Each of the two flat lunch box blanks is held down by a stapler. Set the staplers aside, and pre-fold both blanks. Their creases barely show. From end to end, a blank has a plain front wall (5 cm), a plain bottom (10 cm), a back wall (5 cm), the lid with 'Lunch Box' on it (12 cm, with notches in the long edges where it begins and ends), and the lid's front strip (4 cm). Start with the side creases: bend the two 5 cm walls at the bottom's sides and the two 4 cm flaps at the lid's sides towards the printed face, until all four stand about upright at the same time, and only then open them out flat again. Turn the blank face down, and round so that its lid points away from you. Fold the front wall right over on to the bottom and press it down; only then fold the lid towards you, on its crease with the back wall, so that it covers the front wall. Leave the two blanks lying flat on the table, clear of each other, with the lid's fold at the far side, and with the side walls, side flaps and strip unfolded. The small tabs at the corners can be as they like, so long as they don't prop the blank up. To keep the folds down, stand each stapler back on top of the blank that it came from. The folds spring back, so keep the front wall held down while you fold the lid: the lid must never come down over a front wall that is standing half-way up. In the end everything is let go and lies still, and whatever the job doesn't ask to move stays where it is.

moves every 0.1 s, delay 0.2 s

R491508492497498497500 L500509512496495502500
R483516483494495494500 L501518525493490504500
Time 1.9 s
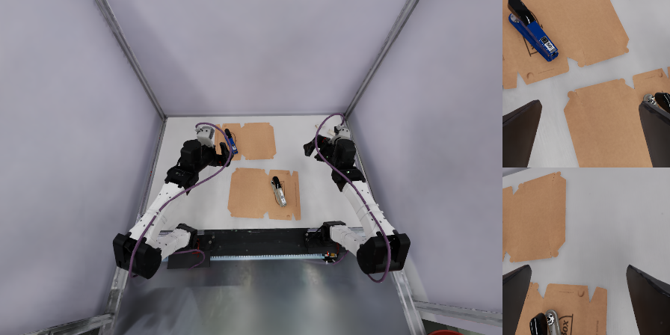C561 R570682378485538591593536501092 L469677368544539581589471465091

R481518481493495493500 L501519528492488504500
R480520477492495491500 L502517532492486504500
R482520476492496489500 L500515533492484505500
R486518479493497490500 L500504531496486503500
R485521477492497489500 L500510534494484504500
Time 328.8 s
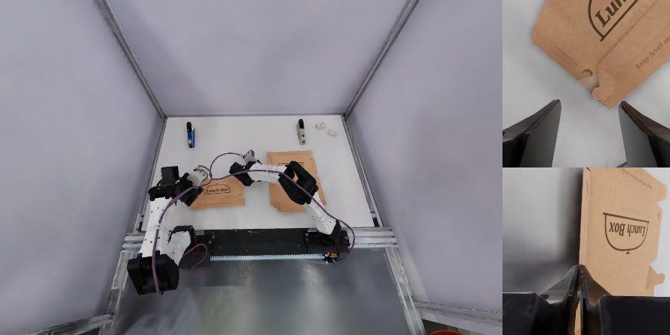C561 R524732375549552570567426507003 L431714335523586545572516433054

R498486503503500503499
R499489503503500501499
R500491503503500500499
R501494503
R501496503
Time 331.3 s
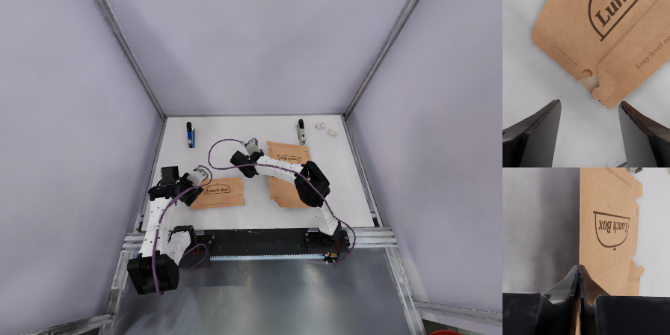C561 R523712377543552574577437500002 L431714335523586545572516433054

R499471492492498513499
R498471491492497514499
R497468491491497515499
R497476491492497512499
R496473491492497513499
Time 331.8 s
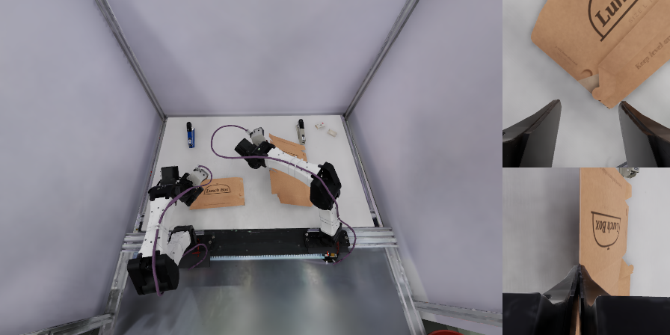C561 R524697378534559573586450500002 L431714335523586545572516433054

R495473491492497513499
R494470490491496515499
R494476491492497513499
R490474488493497514499
R485474486493497515499
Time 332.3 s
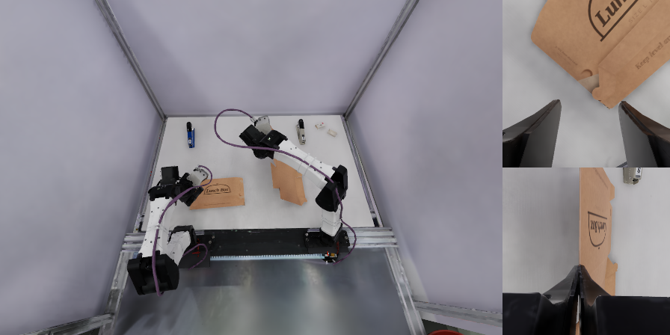C561 R523682378524564573593464501002 L431714335523586545572516433054

R481474486493498517499
R473478485493499519499
R466486484492500519499
R462498484491499517499
R454511484490498519499
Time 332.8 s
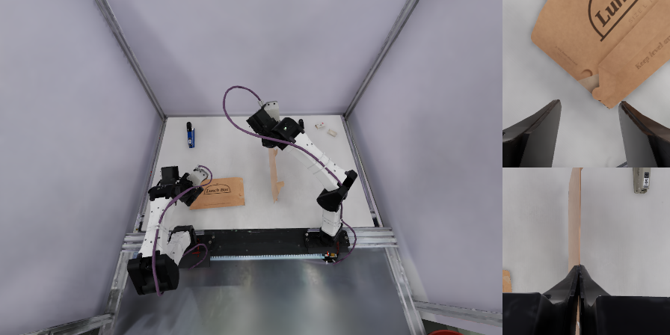C561 R521663377510565576599485500002 L431714335523586545572516433054

R451519484489497521499
R449522488490496526499
R446521492492496529499
R449520494494496530499 L515501498502503501500
R452508495497496531499 L530502496504505502500
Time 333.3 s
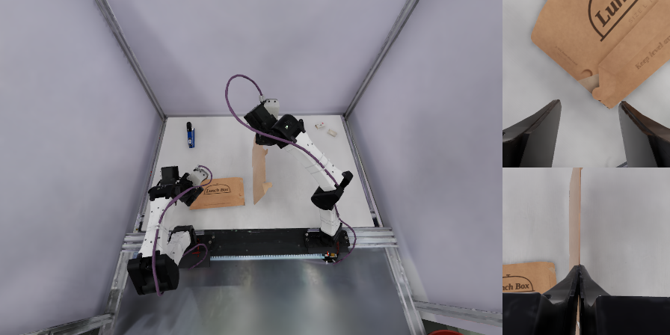C561 R511661374497568573600506498002 L431714335523586545572516433054

R455500496499496531499 L542503493506508502500
R461496497499496526499 L533505494505504501500
R480500500499496521499 L529506496505500501500
R497506503498495517499 L530506498506499501500
R513511503497495514499 L539507497507502502500
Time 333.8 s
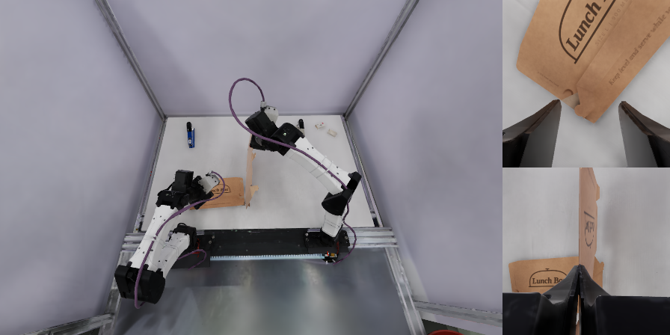C561 R502665373481567572595530498002 L443713333528584547562521425054

R510504505498495513499 L530505498507500501500
R510502505499494512499 L529503501508498501496
R512505504499492511499 L531503502508498500500
R519513502497491509499 L539504501509500501500
R514511502498492508499 L532505501507500500500
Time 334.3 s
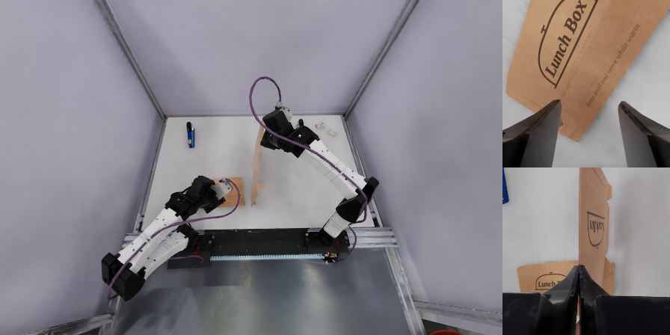C561 R513667375476565572592539495002 L456714330531582549554527420053

R514508504499491508499 L531505503508498500500
R514509504499490509499 L534503503509499499500
R519513503498490509499 L541503501510501500500
R514511503498491508499 L535502501509501499500
R513510501500490508499 L536498504510500498495
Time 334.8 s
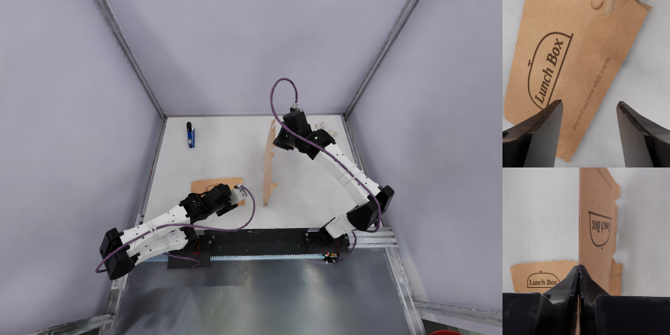C561 R525669377474565571590543494002 L469716327532580551547533418051

R513511500500489509499 L541493505511501496495
R520515499500489509499 L550489504513503495500
R515514500500490508499 L544490503511503494500
R513517500500490508499 L542491503510502494500
R513519500500489509499 L543490503511502494500
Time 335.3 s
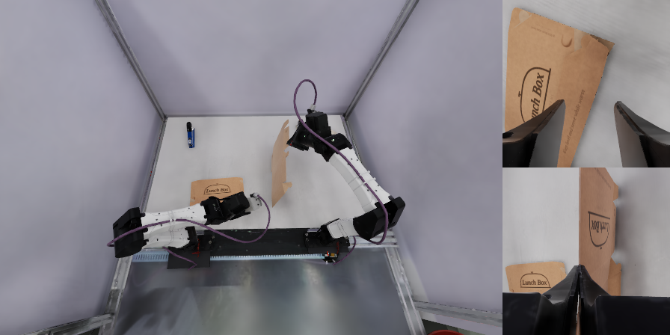C561 R542673378471565571587548492002 L484720324532579552535541416046

R519522499500489510499 L552491500511505495500
R514520499499490508499 L543492500509504495500
R511522499500489509499 L542492501509504495500
R509521499502488512499 L544491501510504496500
R516525498502488514499 L552491498511506497500
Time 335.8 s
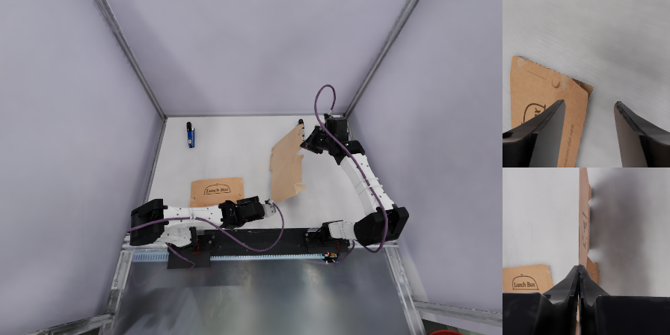C561 R556678379469564571585552490002 L498721322537576554527547416046

R512520499502489512499 L543493498510505497500
R507519500503488513499 L541492499510506497494
R505521501505487515499 L542491499511506497494
R510529500504488516499 L550492497511507497495
R507526500503489514499 L542493497510506497500
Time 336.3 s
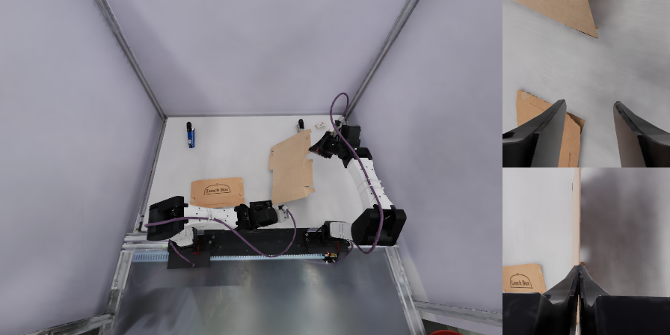C561 R567686378464561570580559490002 L512722321541572556520553417043

R504526501504488514499 L541493497510506497500
R503529502505488515499 L542492497510507498500
R508536501504488517499 L551492496511508498500
R506531500503490515499 L541493496509506497500
R502530500504489515499 L539494495509506498500
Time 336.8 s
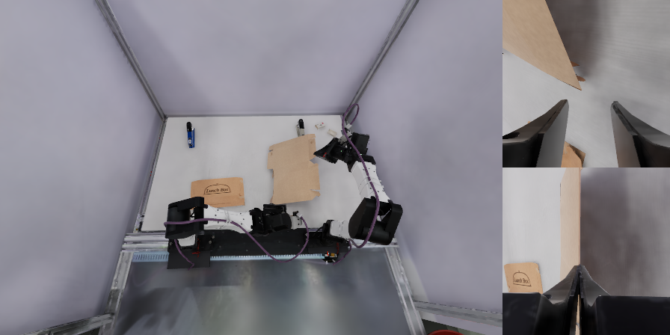C561 R577696379457556571573568491002 L528722319545568557511559420040

R500530499506489516499 L540493495509507498500
R501535498506489517499 L547492494510508498500
R500532496504490516499 L540494494509507498500
R495527496505490512499 L524499496507504498500
R491519496507489509499 L512502498505501497500
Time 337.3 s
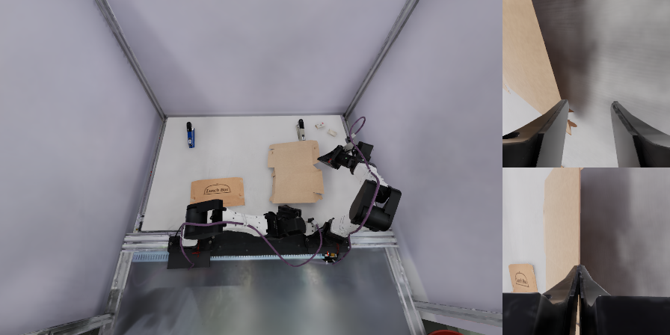C561 R584708380451552570565575490002 L542723317550565557503564423040

R489519496507490508499 L507503500504499496500
R489521494505490508499 L506504499504499496500
R489519493504491508499 L504505499503499497500
R489515493504491508499 L502505499503499498500
R488513492503492508499 L501506499503499498500
